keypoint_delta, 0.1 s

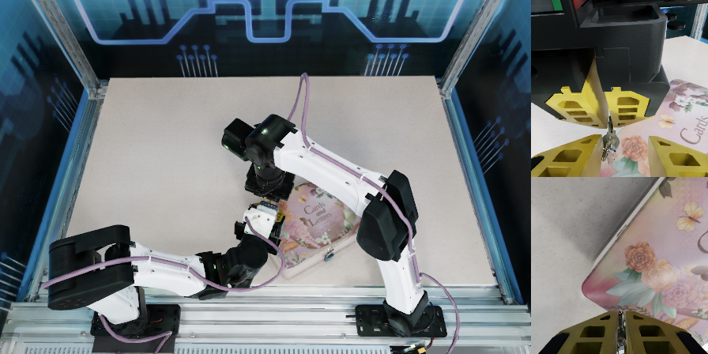R 4 804 416, 3 100 6, 93 -1 -36, 4. L 3 808 383, 36 19 91, 93 2 -37, 29. Camera 967, -1 86 50, 100 1 0

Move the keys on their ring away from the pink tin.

R500500500504500498496500502 L499502496499502502490501503
